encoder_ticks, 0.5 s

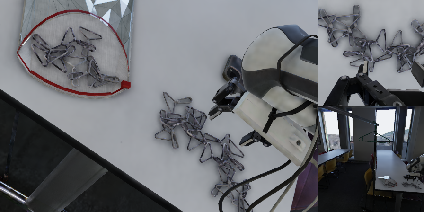R joints -28 39 -5 -100 6 140 8, 566 -358 68, 2 -1 -100, 70 71 1, 72. Camera 302 210 696, 38 -52 -76, -22 -85 47
1733,2486,1991,908,2118,3637,2141,72

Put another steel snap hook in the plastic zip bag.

1679,2483,2005,914,2105,3621,2016,72
